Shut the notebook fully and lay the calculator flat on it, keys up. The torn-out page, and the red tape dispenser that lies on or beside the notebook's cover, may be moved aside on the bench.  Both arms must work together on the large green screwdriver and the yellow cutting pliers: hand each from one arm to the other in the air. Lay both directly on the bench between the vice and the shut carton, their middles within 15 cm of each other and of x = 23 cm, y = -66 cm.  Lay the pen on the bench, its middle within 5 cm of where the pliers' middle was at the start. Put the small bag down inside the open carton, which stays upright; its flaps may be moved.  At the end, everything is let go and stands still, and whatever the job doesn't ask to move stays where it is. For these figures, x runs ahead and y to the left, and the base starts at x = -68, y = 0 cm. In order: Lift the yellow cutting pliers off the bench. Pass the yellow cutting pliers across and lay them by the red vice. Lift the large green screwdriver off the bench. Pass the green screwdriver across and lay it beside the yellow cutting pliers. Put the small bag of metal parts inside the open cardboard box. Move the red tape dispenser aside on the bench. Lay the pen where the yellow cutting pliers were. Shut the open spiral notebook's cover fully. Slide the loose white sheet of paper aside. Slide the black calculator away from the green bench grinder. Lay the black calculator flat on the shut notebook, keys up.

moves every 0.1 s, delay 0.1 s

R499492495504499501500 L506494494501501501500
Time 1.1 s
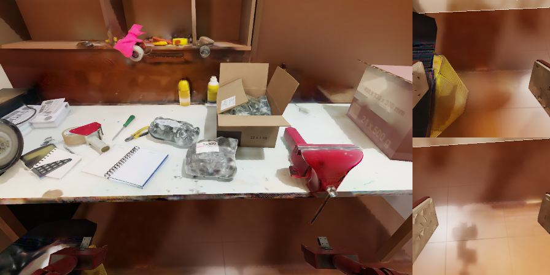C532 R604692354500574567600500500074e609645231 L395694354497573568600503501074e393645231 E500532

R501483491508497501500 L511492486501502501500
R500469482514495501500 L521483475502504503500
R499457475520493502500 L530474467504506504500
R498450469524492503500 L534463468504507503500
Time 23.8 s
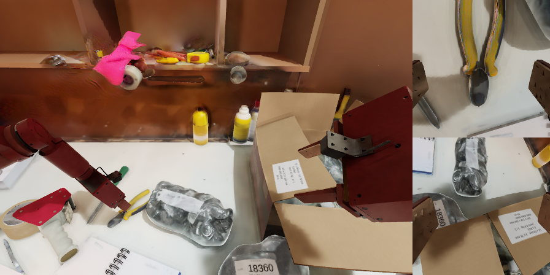C532 R536553310451574546533466588074e590475211 L434616346520594526580499440074e412494278 E500532

hold
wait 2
L499506498
L498513496501500500500
L500524496
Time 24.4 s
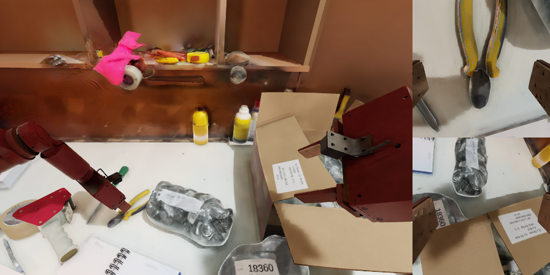C532 R536553310451574546533466588074e590475211 L434617347520594527580500440074e411495280 E500532

L501532498501500500500
L502528501
L504520503
L503514503
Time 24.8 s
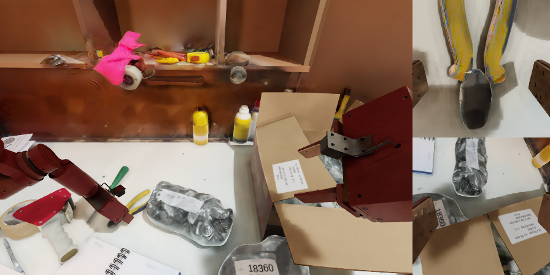C532 R536553310451574546533466588074e590475211 L435628346520594528580501440074e406501285 E500532

L502510502
L501505501500500500460
L500501500500500500460
L500500500500500501460
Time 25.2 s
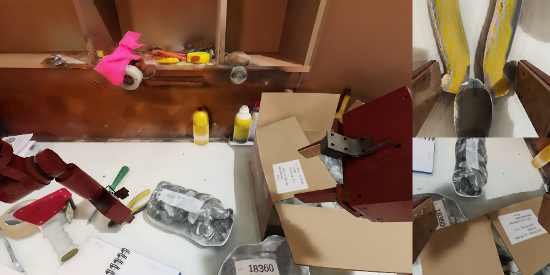C532 R536553310451574546533466588074e590475211 L436631347521594528580500440049e406504288 E500532

L501499500500500500460
L500500500500500500460e496502502
L500500500500500500460
hold
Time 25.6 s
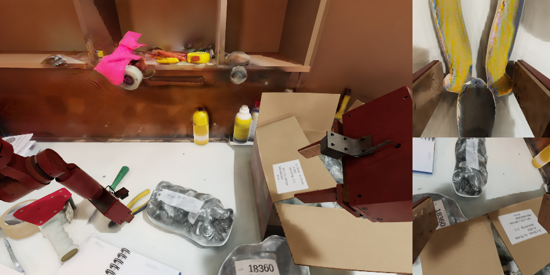C532 R536553310451574546533466588074e590475211 L436631347520594528580501440047e406503288 E500532

hold
hold
hold
hold
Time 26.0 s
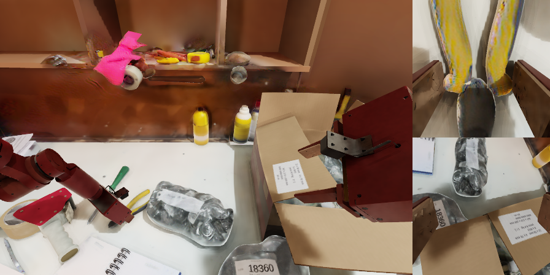C532 R536553310451574546533466588074e589474213 L436631347520594528580501440047e405502287 E500532

hold
R493502505499498499500 L495493498
R485503509498496498500 L491486495
R471507516496493496500 L489474495
R460509523495491494500 L488466495
R452512528493489493500 L492456496500501500490
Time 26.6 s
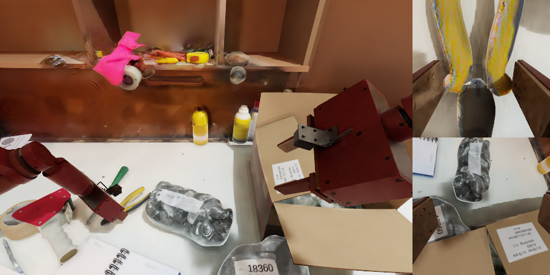C532 R525555317451578539522468592074e583475225 L431622344520594528580501440047e405496281 E500532

R447513530492488492500e473513568 L498449497501502500490
R450513528493489493500e478518566 L514447496503510501490
R456511525494490494500 L528448493504517502490
R468509518495493495500 L543453491505524503490
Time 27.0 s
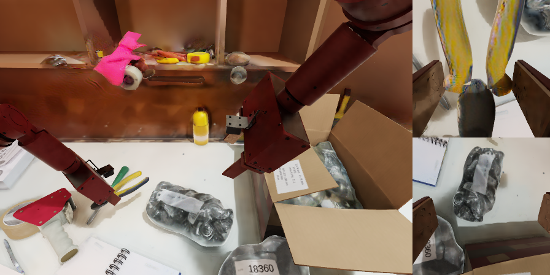C533 R506558327455586524505476597074e574480246 L439600340523593527571503430047e411486267 E500532

R478508512497495496500 L552458489506529504490
R490505505498497498500e504509521 L556461488507531504490
R498501501e513502513 L557461488507532504490e506496489
L553463489506530504490e507499494
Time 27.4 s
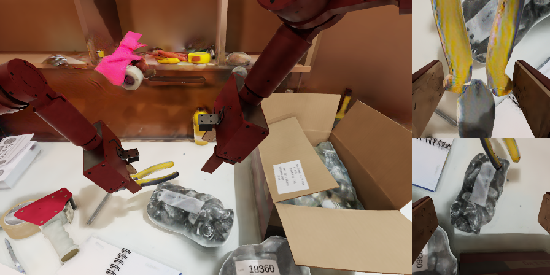C533 R500560330457588519500479598074e570485256 L459585336529592525538512408047e416483259 E500532

L549466490506527503490
L536476492504519502490
Re511501507 L524484494502513501490
Re511501507 L512493497501507501490
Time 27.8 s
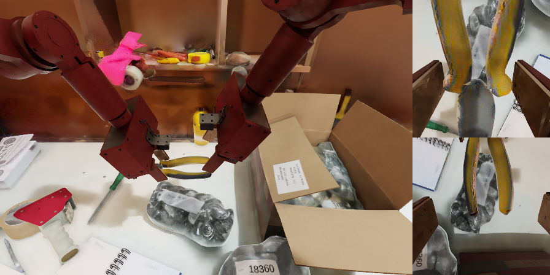C533 R500560329457588519499479598074e572485257 L477572332533592521505520402047e419483257 E500532

L503498500
hold
hold
hold
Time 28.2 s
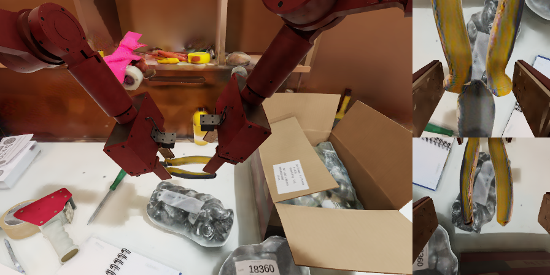C533 R501560329457588518499479598074e574485258 L479571332533592520501521402047e420483258 E500532

hold
hold
R496508502500498500500
R493515504500497500500
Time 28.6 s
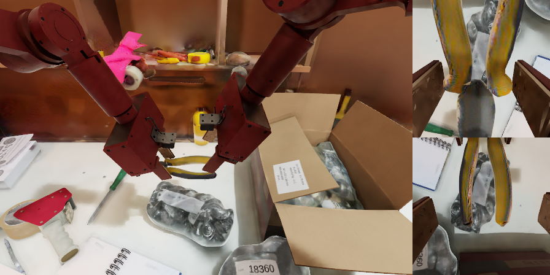C533 R500561330456588518499479598074e573486260 L479571332533592520501521402047e420483258 E500532

R490521505500496499500
R488525505500496499500
R489522504e502512519
R492518503e505510517
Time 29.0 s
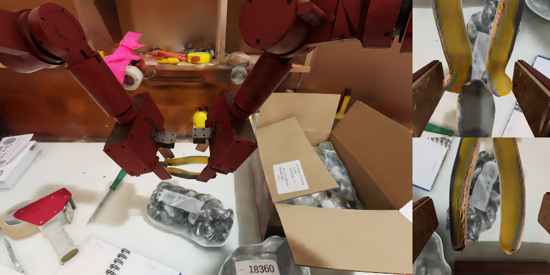C533 R495570332457589516494479598074e572490265 L479571332533592520501521402047e420483258 E500532

R496509502500499500460
R499503500500500500460
R500500499500500500460
R500500500500500500460
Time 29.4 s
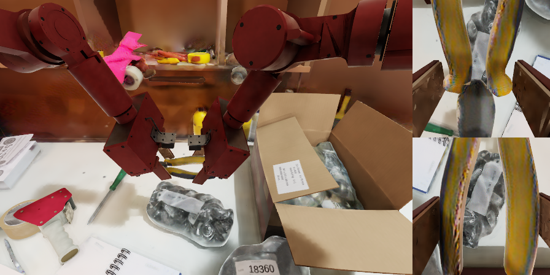C533 R495573332456589516493479598061e573492268 L479571332533592520501521402047e420483258 E500532

R500500500500500500460
hold
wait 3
L500500500500500500523
L500500500500500500523
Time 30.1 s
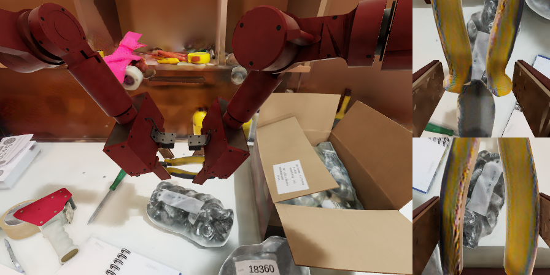C533 R495573332456589516493479598061e573492268 L479571332533592520500521402054e420483258 E500532

L500500500500500500515
L500500500
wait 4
L497492498
L495484496
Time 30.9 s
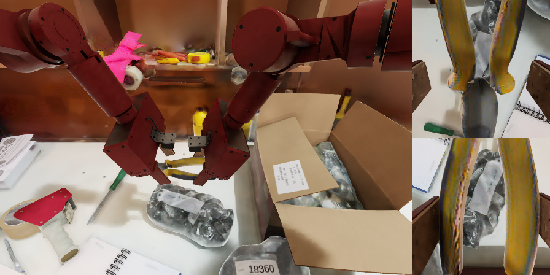C533 R495573332457589516493480598061e573492268 L479571332533592520500521402070e419483257 E500532

R510500496 L480484502504508504474
R521500492e524491497 L466489507507516509474
R536499486500502500490e538485491 L457509515510525513491
R547498482500503501490 L453528523512531516500
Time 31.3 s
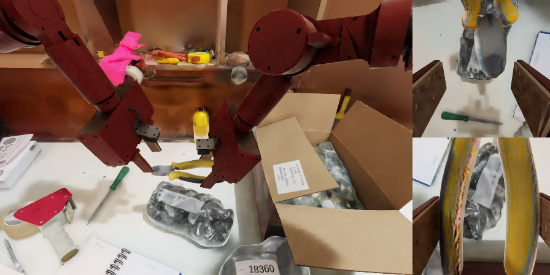C533 R501573329457589516494480598061e579489266 L468567333527594521480527406046e415482257 E500532

R556497479500503501490 L452536525512533518500
R561498476500503500490 L452535525512533518500
R563498476500503501490 L452535525513532517500
R564498476500503501490 L452536525513532517500
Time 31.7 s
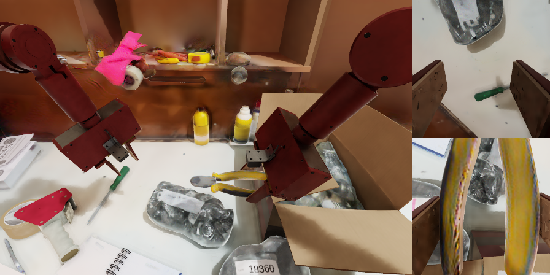C533 R525573320457589517497480598061e599482256 L448580344514595529431530435045e404485264 E500532

R564498475500504501490 L453535525512533518500
R563498475500504501490 L453535525512533518500
R563498475500503501490 L454537525513532517500
R563499475500503501490 L455538526512531516500
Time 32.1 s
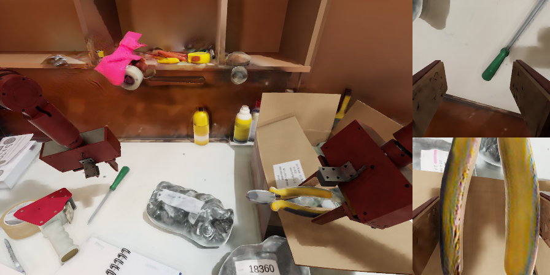C532 R550574311457589518502481598061e618481244 L425595357506591542403515482045e390492274 E500532

R563499476499503501490e540509456 L468539525508523511500
R562499476499503501490e536513454 L480542524505514507500
R563500477500505501490 L492533518503507504500
R564501478500505501490 L500523512
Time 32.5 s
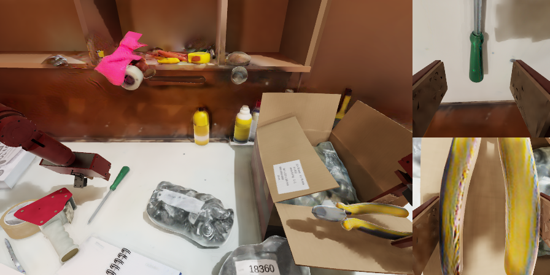C532 R577574301458588519506482598061e636485226 L413612367507587549401500513045e381501282 E500532

R565502483499506501490 L502511506
R566504488499508501490 L501504501
R566507495499511501490
R567509500498513501490e514515482
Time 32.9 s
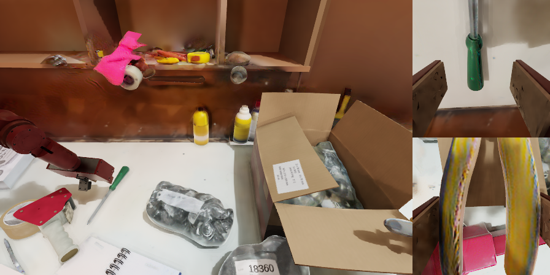C532 R608576294459589523519484597061e650496210 L413616369507586550401500514045e382505286 E500532

R566512507498515502490e510510493
R565514513498517502490
R562517520497519502490
R560519525497521502490
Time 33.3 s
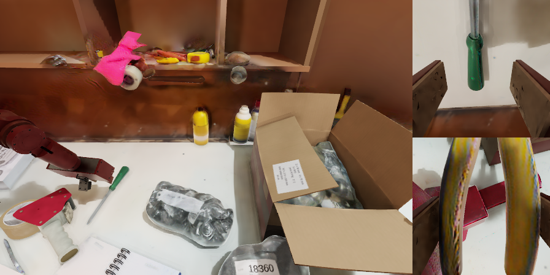C532 R633581299463588529539486591061e654500208 L413616369507586550401500514045e382505286 E500532

R558524526496523502490
R556529526496524503490
R547541525496526503490
R539550523495528503490
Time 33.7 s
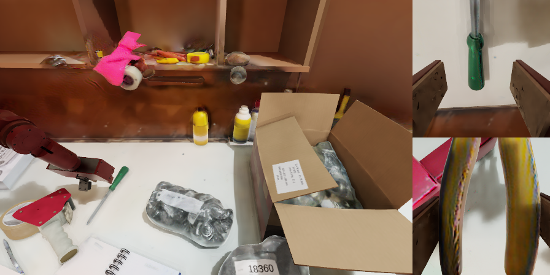C532 R657591311472589536568492572061e658503219 L413616369507586550401500514045e382505286 E500532

R523555516495527503490
R509557511496525502490
R502544506497517501490e494498533
R502529504498511501490
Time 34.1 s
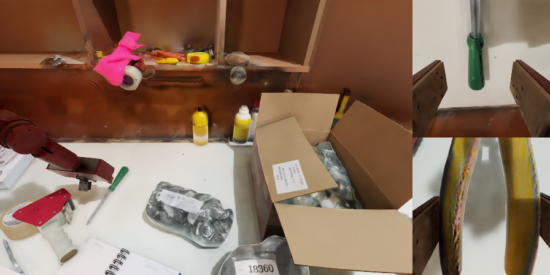C533 R668615314484591539592500539061e661504231 L416615367507586550401500514045e384504284 E500532

R501514502499506501490
R500504500
hold
hold
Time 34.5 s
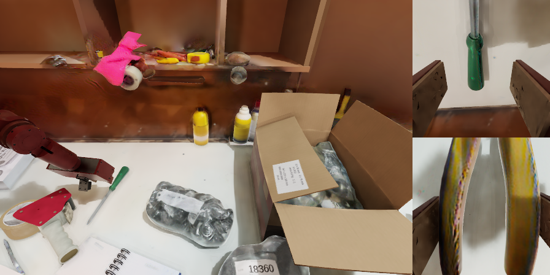C532 R666619317485591539594500535061e659505239 L413616369507586550401500514045e382506287 E500532

hold
R500508500 L502504507
R500516500 L503507514499501500500
R500522499 L506515523499502500500
R500524499 L509521531499502499500
R500519499 L507527525
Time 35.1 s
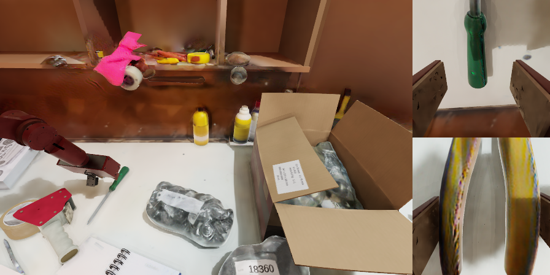C533 R668625315485591540594500534061e662507238 L418619376508586550401500516045e384511289 E500532

R500514499 L504528518
R500507500500499499514 L503521511
R500501500500499499514 L502514506
R500500500500500500509 L501507503500501500460
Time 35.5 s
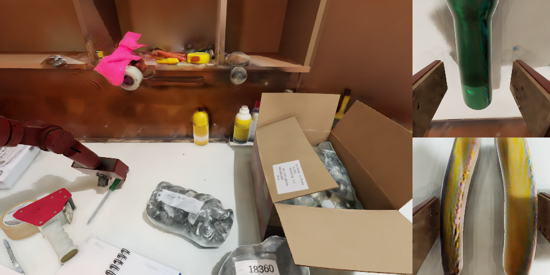C533 R668630314486591539594500535076e663510241 L419628383508587549401500516045e385522295 E500532

L500503500500501500460
L500500500500500500476
L500500500500500500476
L500500500500500500476
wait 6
R500490499 L500491500
R499479499 L501481500
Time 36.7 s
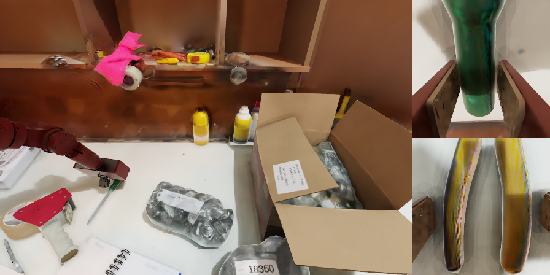C533 R668629314486591539594500535076e663509239 L420629383509587549402500518025e385522296 E500532

R500460496502497500477 L507467495500504501490
R501446492503494501477 L513457490500509503490
R502437486505488501491 L527456480501520505490
R502434480506484502500 L539461469501529507490
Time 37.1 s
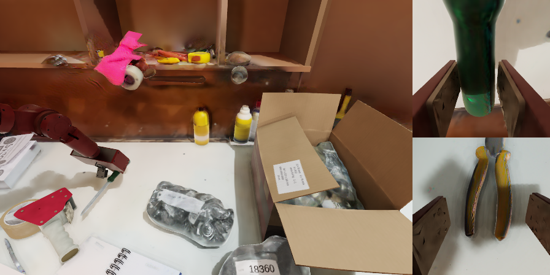C532 R666612315482590540591500542055e660505231 L422615381511587548404497528025e382516293 E500532

R484439478508481503500 L544464465500531508490
R466445477509479503500 L544464464500531508490
R451457480509479502500e492499463 L545464464500532508490
R442467483508479502500e491498471 L545464464500532508490
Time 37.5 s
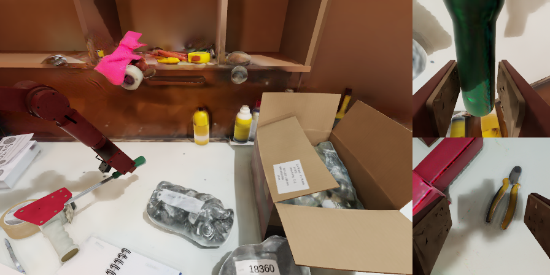C532 R654586305464583543572495569053e659505209 L442598365522590538433486573025e381509288 E500532

R436476486507481502500 L545465464500532508490
R434481489507482502500 L544465463500532508490
R432485493507484502500 L544465463500532508490
R431486496506486502500 L545465463500531508490
